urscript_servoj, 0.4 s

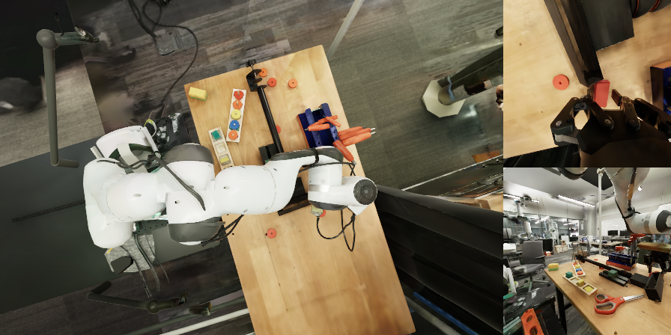R joints -6 43 -8 -88 8 130 -1, 687 -146 21, -3 1 -100, 29 96 1, 49. Camera 410 -55 1072, 1 6 -100, 97 -26 -1
servoj([-0.0968, 0.7513, -0.1420, -1.5393, 0.1390, 2.2741, -0.0103])
rq_move(102)

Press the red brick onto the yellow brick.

servoj([-0.0924, 0.7717, -0.1460, -1.5232, 0.1358, 2.2987, 0.0089])
rq_move(255)
